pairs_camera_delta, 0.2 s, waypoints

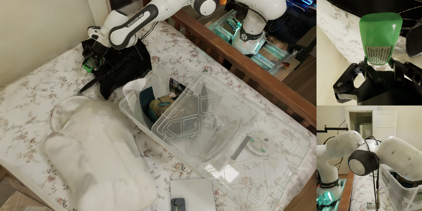R -380 -206 1202, -59 70 40, 74 67 -6, 61. Camera 1123, 0 -45 -89

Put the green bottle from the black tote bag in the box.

position x=+43 y=-28 z=-52 rotation rx=+4.0 ry=+5.2 rz=-1.0 grip=-41
